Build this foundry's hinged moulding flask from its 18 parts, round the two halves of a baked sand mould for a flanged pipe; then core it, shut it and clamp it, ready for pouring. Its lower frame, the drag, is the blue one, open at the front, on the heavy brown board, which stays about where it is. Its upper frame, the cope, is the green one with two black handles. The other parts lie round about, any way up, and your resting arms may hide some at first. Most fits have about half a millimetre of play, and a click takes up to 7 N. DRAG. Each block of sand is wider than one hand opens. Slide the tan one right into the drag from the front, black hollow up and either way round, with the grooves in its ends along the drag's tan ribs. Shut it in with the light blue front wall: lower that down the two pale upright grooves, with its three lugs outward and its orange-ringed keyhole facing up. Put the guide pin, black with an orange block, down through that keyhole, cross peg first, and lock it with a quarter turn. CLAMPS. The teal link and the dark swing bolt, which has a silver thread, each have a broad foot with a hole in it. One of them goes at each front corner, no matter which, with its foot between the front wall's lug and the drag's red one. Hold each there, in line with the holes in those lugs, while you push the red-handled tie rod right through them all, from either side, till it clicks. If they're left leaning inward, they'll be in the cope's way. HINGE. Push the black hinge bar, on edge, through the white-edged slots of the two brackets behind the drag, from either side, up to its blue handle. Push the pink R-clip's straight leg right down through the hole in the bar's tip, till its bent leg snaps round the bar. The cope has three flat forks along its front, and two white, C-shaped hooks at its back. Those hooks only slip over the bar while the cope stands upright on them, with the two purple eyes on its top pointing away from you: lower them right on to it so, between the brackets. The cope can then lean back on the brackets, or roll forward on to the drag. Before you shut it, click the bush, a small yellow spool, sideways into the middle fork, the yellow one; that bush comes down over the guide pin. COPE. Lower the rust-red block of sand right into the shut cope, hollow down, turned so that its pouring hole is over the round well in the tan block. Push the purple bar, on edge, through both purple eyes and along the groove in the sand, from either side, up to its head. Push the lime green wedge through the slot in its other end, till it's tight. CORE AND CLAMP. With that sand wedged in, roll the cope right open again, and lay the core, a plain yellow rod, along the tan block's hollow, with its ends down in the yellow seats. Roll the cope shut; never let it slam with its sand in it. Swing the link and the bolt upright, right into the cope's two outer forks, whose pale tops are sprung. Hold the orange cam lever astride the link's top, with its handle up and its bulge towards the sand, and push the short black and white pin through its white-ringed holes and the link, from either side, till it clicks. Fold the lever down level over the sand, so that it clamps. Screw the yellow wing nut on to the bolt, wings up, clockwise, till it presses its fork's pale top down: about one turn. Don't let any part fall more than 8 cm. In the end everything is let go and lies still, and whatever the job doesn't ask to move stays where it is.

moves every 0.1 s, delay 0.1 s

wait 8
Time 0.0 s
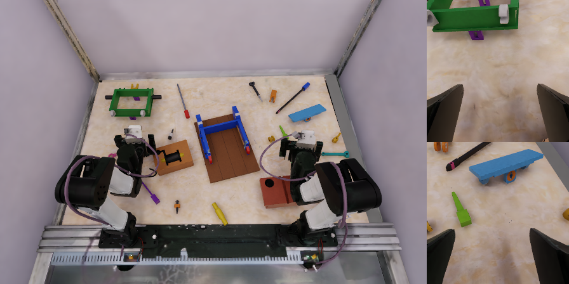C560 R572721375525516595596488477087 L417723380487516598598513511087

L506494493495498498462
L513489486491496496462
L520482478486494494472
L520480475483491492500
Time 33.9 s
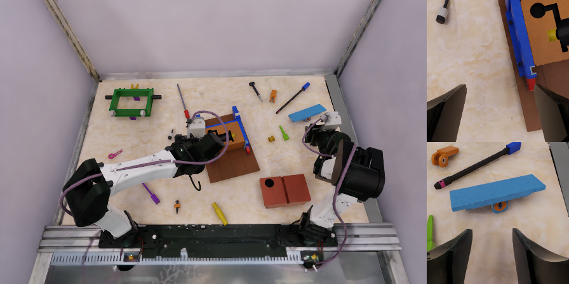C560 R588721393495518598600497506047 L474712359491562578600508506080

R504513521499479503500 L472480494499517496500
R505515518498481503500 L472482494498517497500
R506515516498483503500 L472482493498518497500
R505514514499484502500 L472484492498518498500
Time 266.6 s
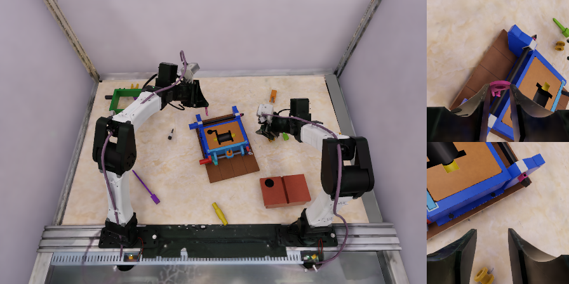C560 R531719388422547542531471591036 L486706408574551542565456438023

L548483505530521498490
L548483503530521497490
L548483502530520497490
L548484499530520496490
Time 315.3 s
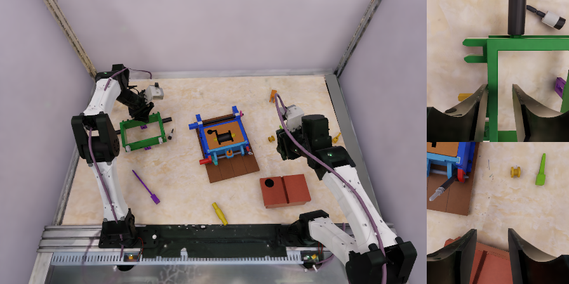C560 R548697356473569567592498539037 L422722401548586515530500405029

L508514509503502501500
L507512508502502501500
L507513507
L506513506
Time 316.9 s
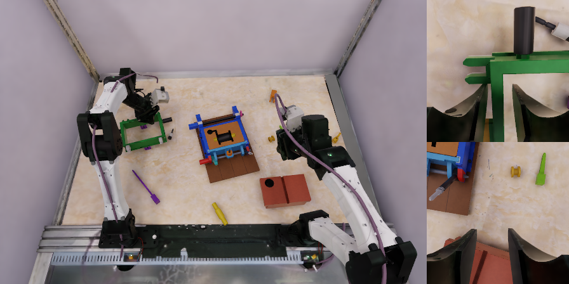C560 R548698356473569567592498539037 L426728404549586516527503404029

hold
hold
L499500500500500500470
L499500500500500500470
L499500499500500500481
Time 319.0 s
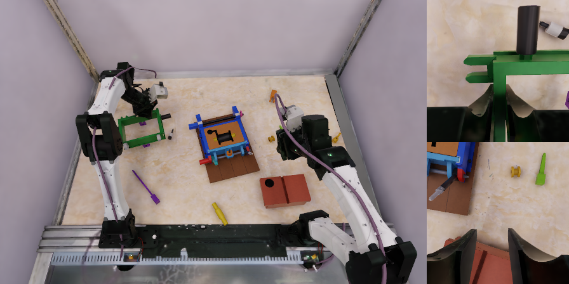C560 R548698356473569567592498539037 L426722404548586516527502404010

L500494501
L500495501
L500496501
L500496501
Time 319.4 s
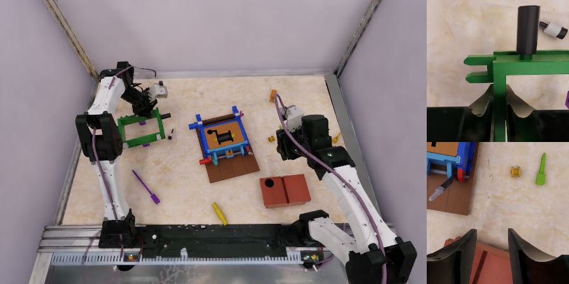C560 R548698356473569567592498539037 L426721404548586516527502404010

L500496501
L500496501
L500496501
L500496501
L500496501
L500496501
L500497501
L501498501
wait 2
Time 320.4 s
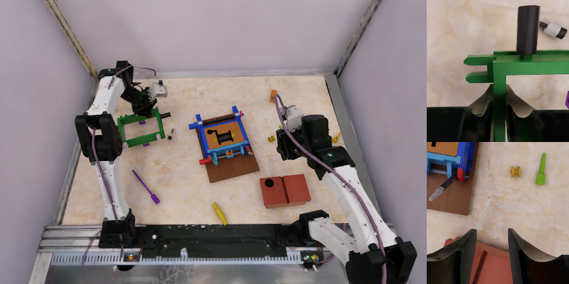C560 R548698356473569567592498539037 L426720404548586516527503404010

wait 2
R501500515503495502500 L511492500506500502490
R502501530506491504500 L523483501512500504490
R502501535507489505500 L527480501513500504490
R499501542509486506500 L533474506517500505490
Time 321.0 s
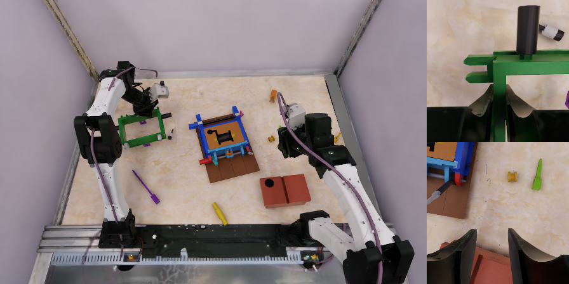C560 R550697360471567569591498540037 L428717403547586520526508404010

R495499544511482507500 L533475511519499505490
R494494539512483507500 L524487510516498505490
R494490543514482508500 L524488511517497506490
R493487546515481508500 L525486514519496506490
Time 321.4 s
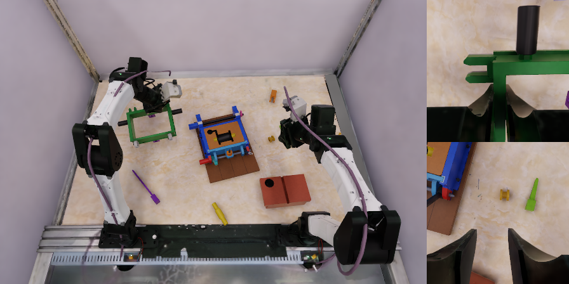C560 R551703372460563567586501551037 L441707402544583534522526406010

R494484544515482508500 L523488514518496505490
R496482548516482508500 L527483515520497505490
R496480549517481508500 L528479518522497505490
R495479544516483508500 L523482518520496505490
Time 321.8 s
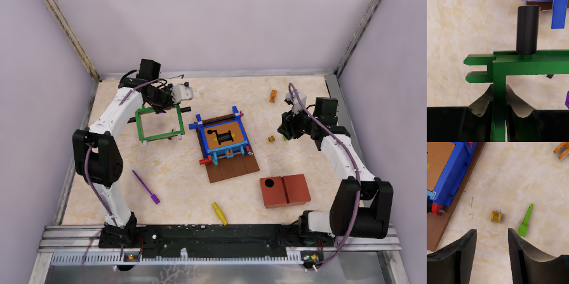C560 R552704384448555565579501562037 L450702402540580546520541411010

R496482545516482508500 L524481518521496505490
R496484544515482508500 L527479518522496506490
R497483541514483508500 L523482518521496505490
R497485527511487506500 L527479518523496505490
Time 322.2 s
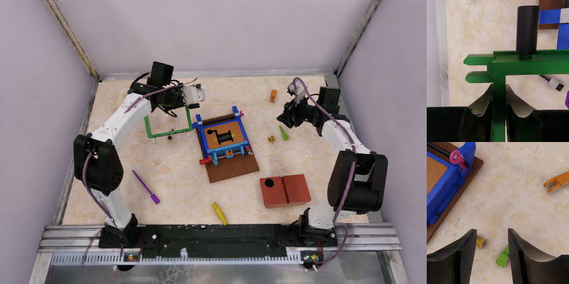C560 R552703395438546563571500570037 L458698402537575556517554417010

R495485512508491504500 L529476519525496505490
R495484504506493503500 L523479519522496504490
R496484504505495503500 L526475519525496504490
R497486504504496503500 L529472520527496504490
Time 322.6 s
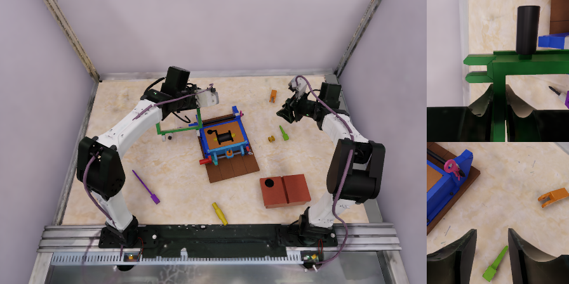C560 R552703399433541561566498575037 L468694403534567566512566426010

R497487504504497503500 L522476519524495504490
R498489503503497502500 L526472519526496504490
R499494502 L530471519528496505490
R500498501 L523477519524496505490
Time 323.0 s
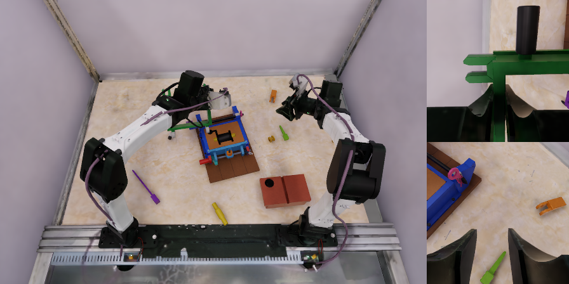C560 R551700400430538561564496577037 L478688403533556576509578438010

R500502499 L527478519525496506490
R501505498 L531482519526496506490
R501505499 L524489519522496506490
R501505499 L529490519524496506490
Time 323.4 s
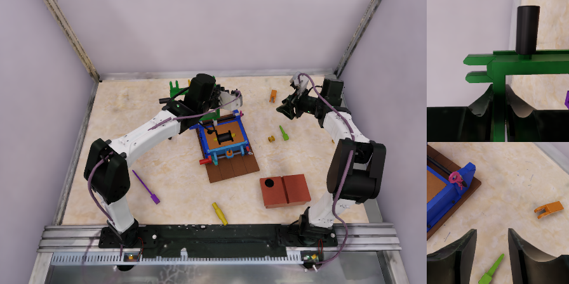C560 R551699400429536561564495577037 L486681404532542585505589454010

R500504498 L533487518526496507490
R500503498 L525488517523495505490
R500502498 L530487516524495506490
R500502498 L533482515526495505490
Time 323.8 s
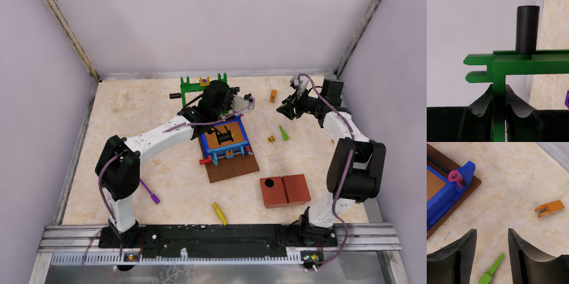C560 R551699400429537560564496577037 L496680406531530590499595469010

L526480515524495503490
L525485513523495502490
L522489511522496501490
L515488511519495499490
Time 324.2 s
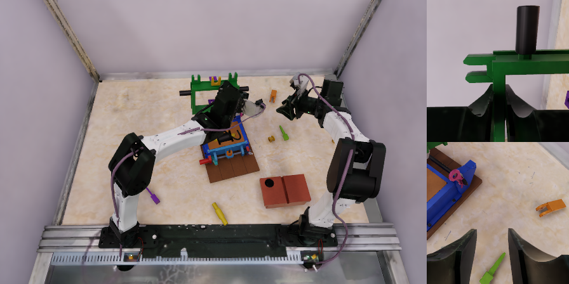C560 R551700400429537560564497577037 L504680407530518594492598483010

L509497510515495498490
L503502509511495497490
L500504508510495496490
L499509507508496497490
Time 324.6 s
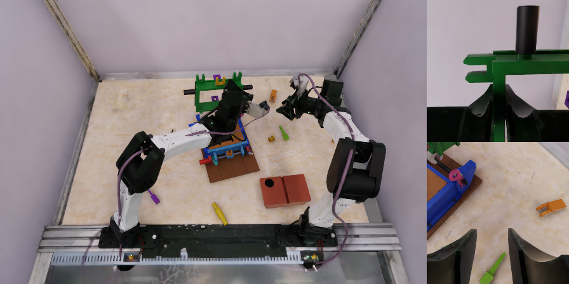C560 R551700400429537560564497577037 L507680409529510595491599492010

L499514506506496498490
L498519506505496499490
L498521505504496500490
L498523505504496500490
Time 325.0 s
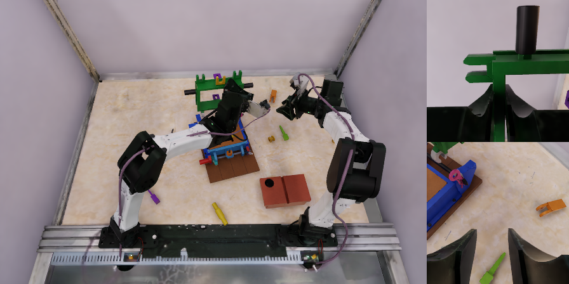C560 R551700400429537560564497577037 L508679409529507595494600495010

L498524505504496500490
L498521505504497500490
L497518505504497500490
L497515504504497500490
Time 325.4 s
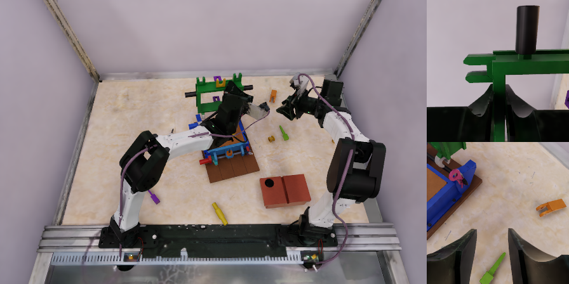C560 R551700400429537560564497577037 L508683409529507595494600495010

L499512504504497500490
L499512504504497500490
L499512504504497500490
L498511504503497500490
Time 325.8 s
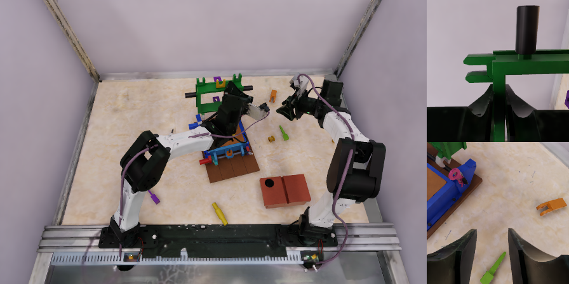C560 R551700400429538560564497577037 L508684410529506596493600495010

L498506502503498499490
L498496501503498498490
L499488500504499496490
L500489500503500497490
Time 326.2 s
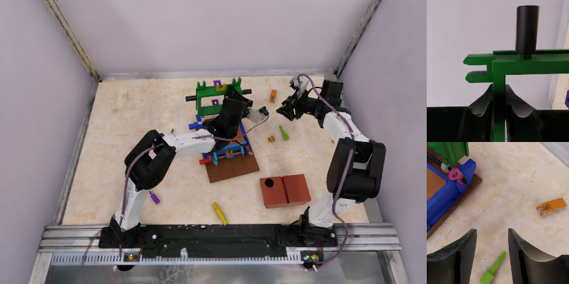C560 R551700400429538560564497577037 L507688410526506596492600496010

L500492500
L500496500
L501497500
L501498500
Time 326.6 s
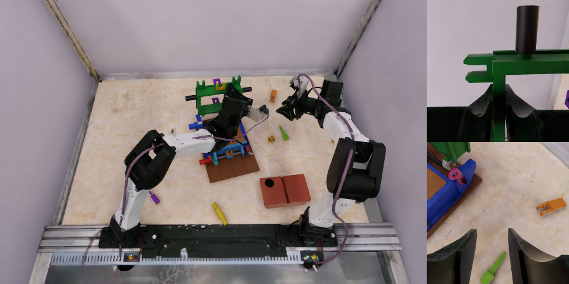C560 R551700400429538560564497577037 L507687410526504596493600498010

L501498499
L501498500
L501498500
hold
L501498499
L500498500
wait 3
L500499499499498500490
L499500498499497500490
L499499498
L499497499
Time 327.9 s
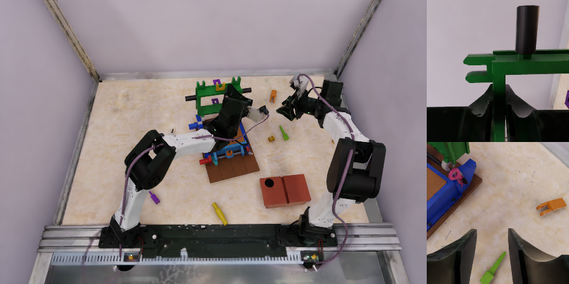C560 R551700400429538560564497577037 L507688410526505596492600497010

L499495499501498498490
L500495499501498498490
L500495499501498498490
L500495499501498497490
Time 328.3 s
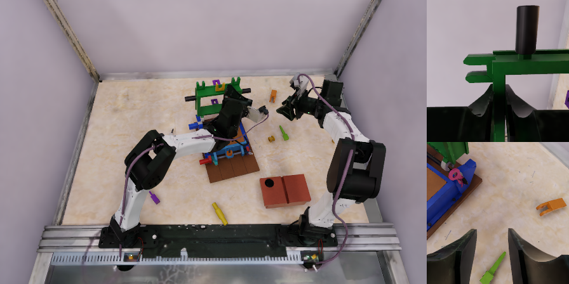C560 R551700400429538560564497577037 L507688410525506597491600496010

L501495500
L501495500
L500496501
hold
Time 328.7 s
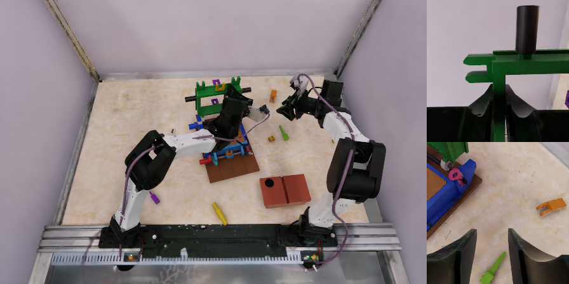C560 R551700400429538560564497577037 L507687410524505597492600497010

hold
hold
hold
hold
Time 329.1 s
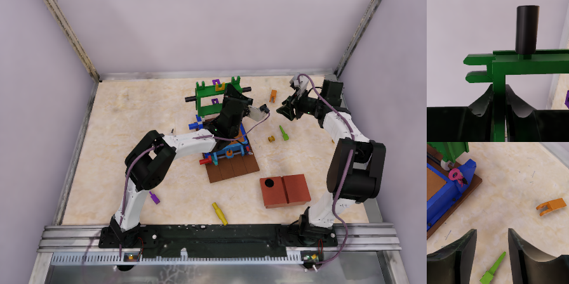C560 R551700400429538560564497577037 L507687410523504597493600497010

L501503501
L500506501
L500509501
L500511501
L500512501
L500514501
L500515501
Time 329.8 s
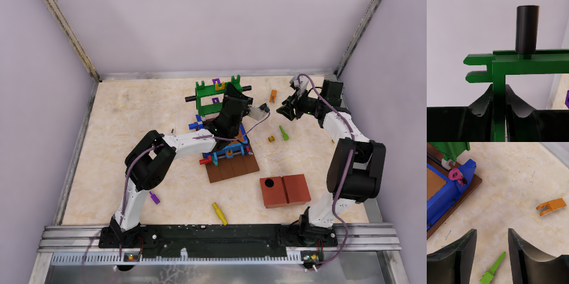C560 R551700400429538560564497577037 L507686410523502597495600499010

L500516501498501502490
L500517500498501503490
L500517500498501503490
L501516500498501503490
L501516500498501503490
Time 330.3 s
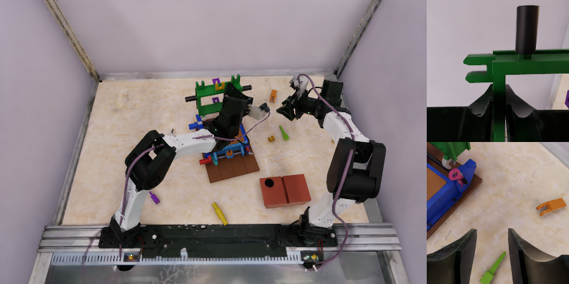C560 R551700400429538560564497577037 L507685410523502597496600499010

L501515500498501503490
L500510499
L500503499
L501497500
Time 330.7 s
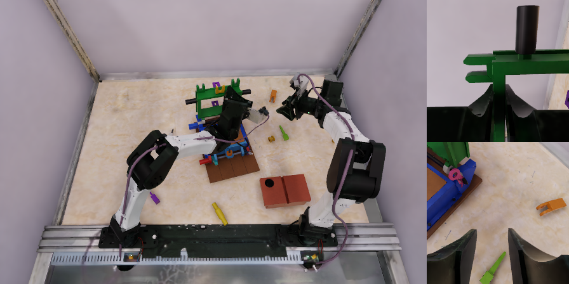C560 R551700400429538560564497577037 L507690410523505597493600497010

L501497500
L501497500
L501497500
L501497500
L500497500
L500497500
L500497500
L501497500
L502497501
L504497502
L502499503
L500501503501499498490
L499503503
L498504502501500497490
L498505502
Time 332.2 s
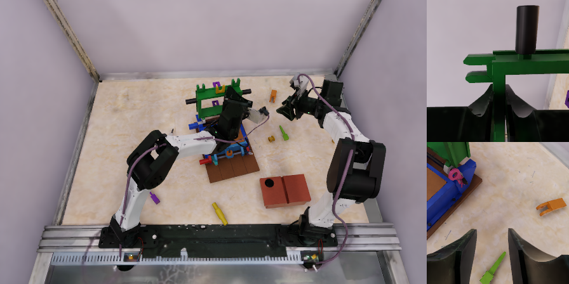C560 R551700400429538560564497577037 L507690410524504597494600498010

L498507502
L498506502
L498506502
L499506502
L499506502
L499506502
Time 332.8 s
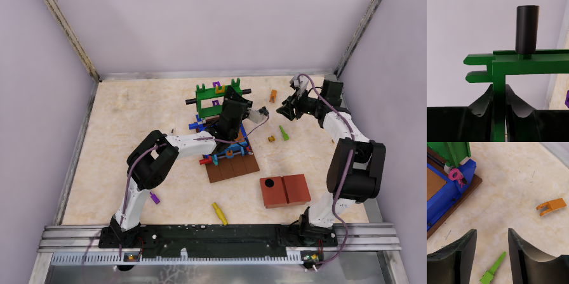C560 R551700400429538560564497577037 L507690410524503597495600498010

L499506502
L499505501
L500505501
L500504501
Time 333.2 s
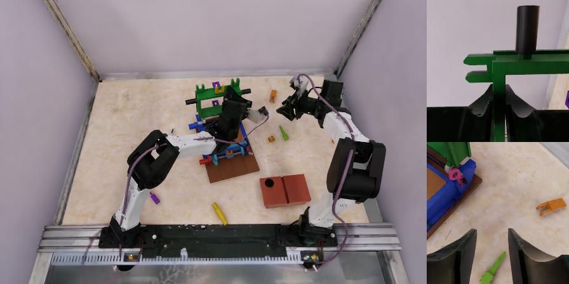C560 R551700400429538560564497577037 L507690410524502597496600499010

L500504501
L500504501
L500504501
L500504500
L500504500
L501504500
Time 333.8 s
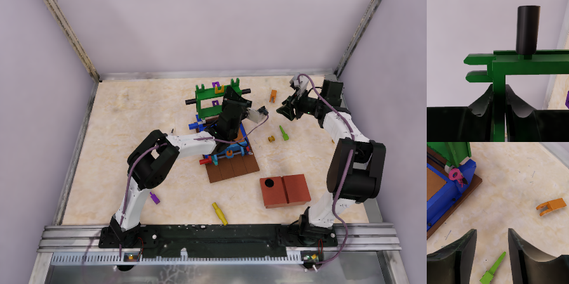C560 R551700400429538560564497577037 L507690410524502597496600499011

L501504500
L501504500
L501503500
L501503500
hold
L501496499
L500496499
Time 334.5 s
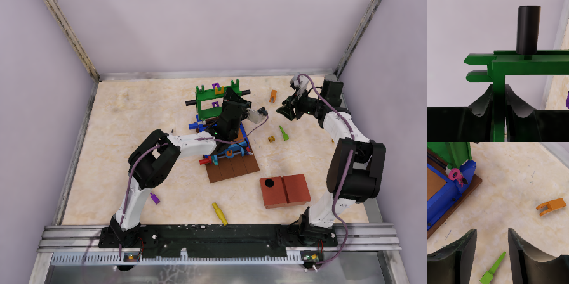C560 R551700400429538560564497577037 L507692411524503597496600498011

L499498498501500500490
L498499498502500498490
L496501497502500497490
L495502497503499496490
L495504497503499496490
L495505498503499496490
L496503499503499497490
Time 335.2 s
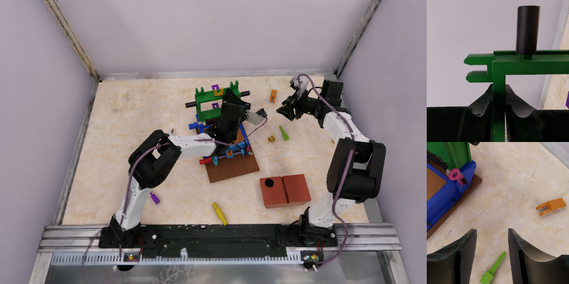C560 R551700400429538560564497577037 L506694410524501597499600499011

L497500499502499498490
L498500500
L498500500
L498500500
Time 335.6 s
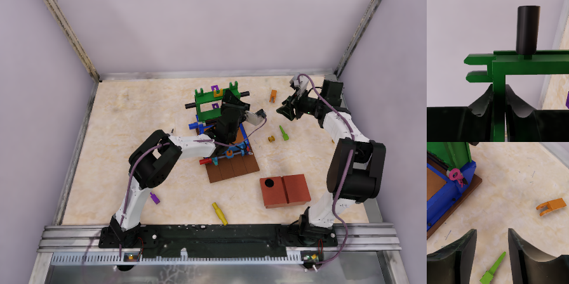C560 R551700400429538560564497577037 L506694410524500597500600500011

L498500500
L498500500
L498500500
hold
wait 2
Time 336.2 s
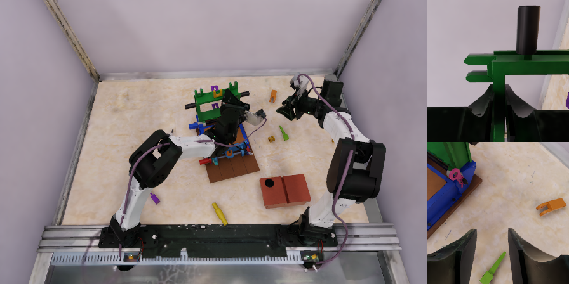C560 R551700400429538560564497577037 L505694410524499597500600501011

hold
L499501503498500499490
L498502505496500499490
L498503508494500499490
L497504510491500499490
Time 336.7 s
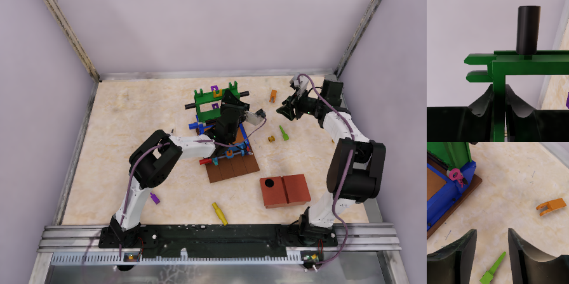C560 R551700400429538560564497577037 L505694410523499597501600501011

L497504512489500498490
L497505512488501498490
L498505511488501498490
L498505510488502498490
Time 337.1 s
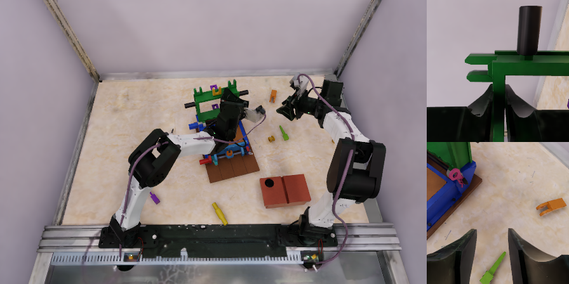C560 R551700400429538560564497577037 L504694412522504597503600496011

L498505508490502499490
L499504506492502499490
L500503503493502500490
L500503503494502500490
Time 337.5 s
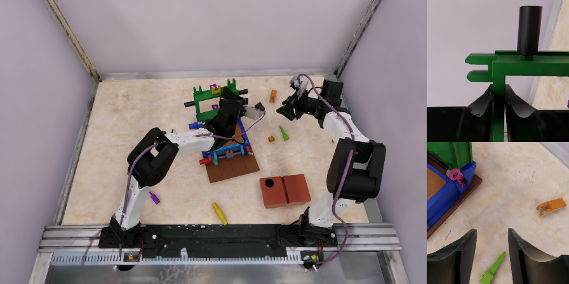C560 R551700400429538560564497577037 L504695414522508597504599491011

L500502502495502500490
L500502502495502500490
L500502502495502500490
L500502502495502500490
L500502502495502500490
L500502502495502500490
L500502502495502500490
L500502502495502500490
L500502502495502500490
L500502502495502500518
L500502502495502500518
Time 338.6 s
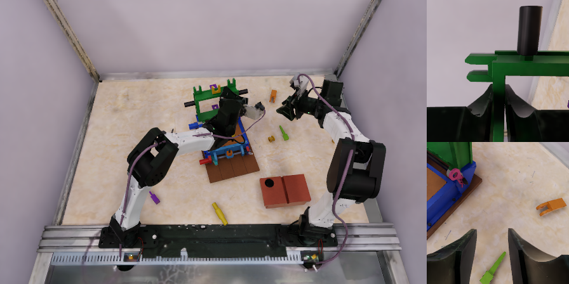C560 R551700400429538560564497577037 L504695414522509597505599490011

L500502502495502500516
L500499500497501501500
L500494499
L500494498
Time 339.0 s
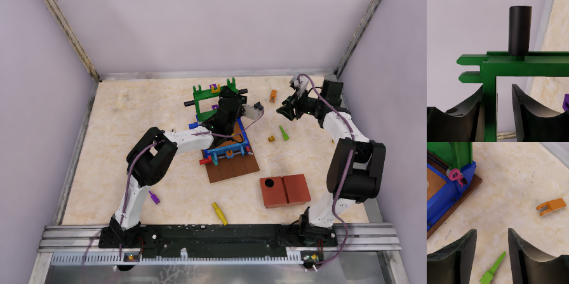C560 R551700400429538560564497577037 L504697415524513596505599486028

L500494498
L499493490
L498492483
L497492483
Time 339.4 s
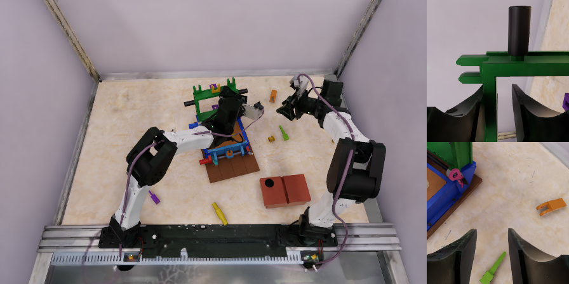C560 R551700400429538560564497577037 L504697415524514596505599485028

L495492480
L496493480
L493496480
L493495483
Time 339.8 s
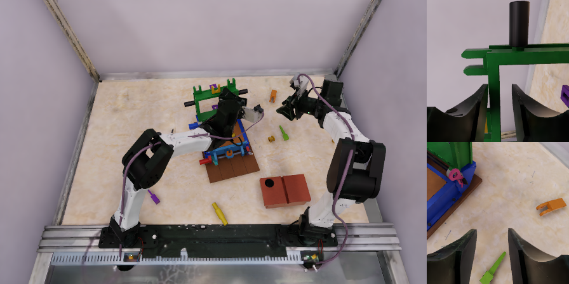C560 R551700400429538560564497577037 L504696411526515595503599484028

L492494485502498499500
L492493486503497499500
L492493486503497499500
L492493486503497498500
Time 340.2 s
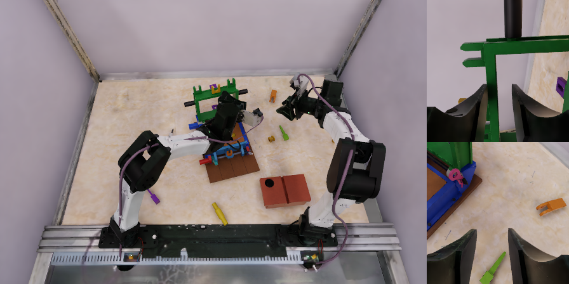C560 R551700400429538560564497577037 L503696407526516595502598483028

L493493488503497498500
L494493491503497498500
L495494494503497498500
L495494495503497498500
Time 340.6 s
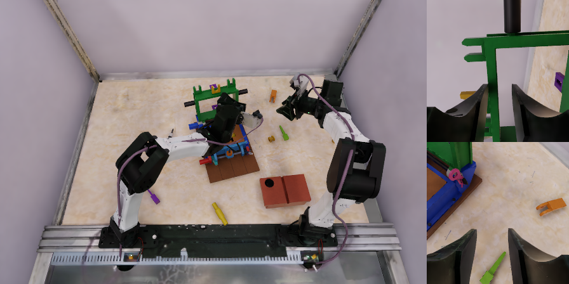C560 R551700400429538560564497577037 L502696405526516595502598483028

L495494495503497498500
L495494495503498498500
L496494496503498498500
L497494497503499498500
